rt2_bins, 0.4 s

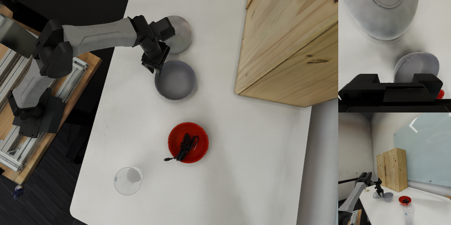R 406 261 76, 23 -3 -97, 95 -19 23, 28. Camera 527 -3 916, -4 14 -99, 97 23 0

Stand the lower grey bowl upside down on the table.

0 128 128 127 128 128 128 158
